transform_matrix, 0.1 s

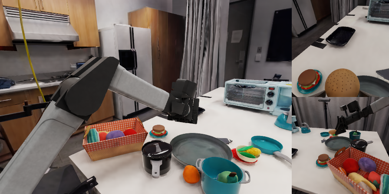R 623 70 145, 78 51 -36, 53 -84 -5, 62. Camera 120 -319 423, 59 76 -26, 78 -62 -4
matrix: 0.327 0.534 0.780 0.623 0.156 -0.844 0.513 0.070 0.932 -0.046 -0.359 0.145; gripper: 0.062

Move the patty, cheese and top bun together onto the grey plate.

matrix: 0.271 0.666 0.695 0.620 0.213 -0.746 0.631 0.107 0.939 -0.023 -0.344 0.155; gripper: 0.055
